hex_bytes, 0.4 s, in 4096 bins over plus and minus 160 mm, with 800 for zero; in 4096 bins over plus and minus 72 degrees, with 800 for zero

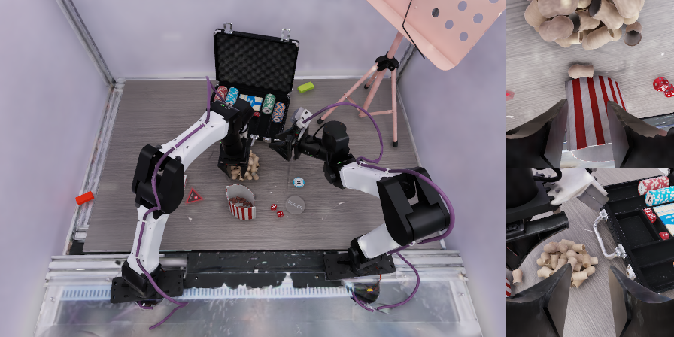R 66 790 521, -87 14 48, 48 1 88, 38. L -55 870 454, 12 99 -2, 99 -12 -11, 41. Camera 955, 0 88 47, 100 0 0

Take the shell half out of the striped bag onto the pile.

8008008008008008009317D27E48748067FC7FA8AB
